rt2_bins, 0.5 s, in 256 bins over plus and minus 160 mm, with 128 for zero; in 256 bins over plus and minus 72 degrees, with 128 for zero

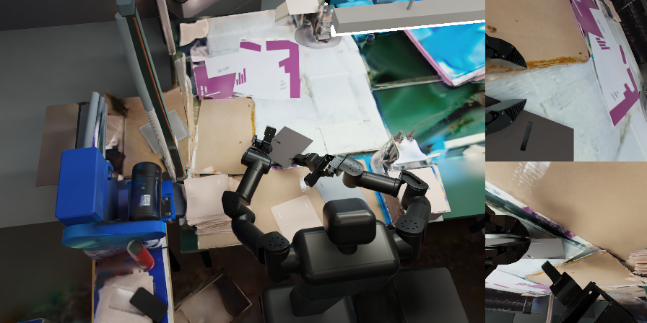R 558 12 70, 57 54 -61, 44 43 79, 7. L 713 159 37, 76 -10 -64, -33 -91 -26, 50. Camera -310 390 1715, 47 -6 -88, -13 -99 0

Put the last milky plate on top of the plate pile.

0 58 75 166 144 111 106 255 72 176 178 113 118 149 93
